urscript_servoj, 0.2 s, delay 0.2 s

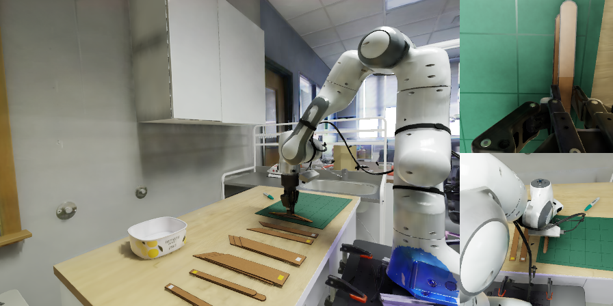R joints 1 -1 -16 -151 -1 149 -11, 413 -108 31, -1 2 -100, 6 100 1, 16. Camera 49 797 362, 60 -80 -7, -80 -60 -4
servoj([0.0170, -0.0237, -0.2840, -2.6289, -0.0126, 2.5946, -0.1970])
rq_move(206)

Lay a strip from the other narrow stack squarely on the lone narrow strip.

servoj([0.0206, 0.0110, -0.2847, -2.6125, -0.0141, 2.6296, -0.1936])
rq_move(255)
